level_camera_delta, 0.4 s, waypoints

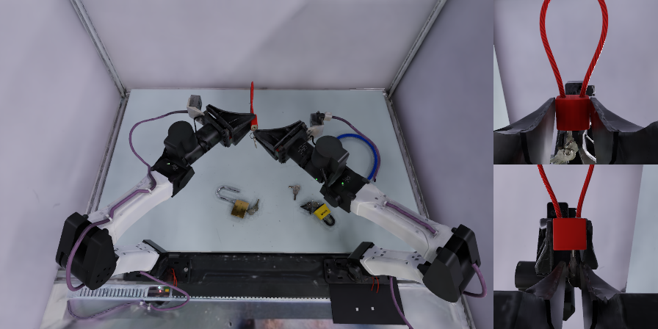R 32 621 457, -67 0 74, 12 99 11, 14. L 3 615 498, 73 -9 68, 0 -99 -13, 32. Camera 966, 0 86 51, 100 0 0

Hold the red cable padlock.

R502497505501501501486 L500500500500500500468
